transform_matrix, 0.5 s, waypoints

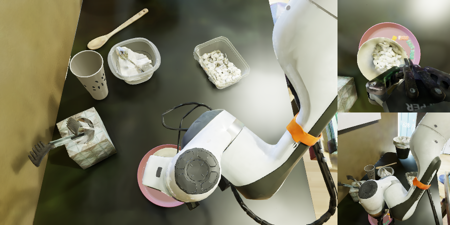R 524 389 74, 5 -13 -99, -56 81 -14, 5. Camera 537 537 817, 4 -45 -89, -100 -8 0
matrix: -0.824 -0.564 0.054 0.524 -0.566 0.815 -0.127 0.389 0.028 -0.136 -0.990 0.074; gripper: 0.005

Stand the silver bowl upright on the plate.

matrix: -0.820 -0.566 0.081 0.533 -0.572 0.811 -0.126 0.398 0.005 -0.149 -0.989 0.057; gripper: 0.000
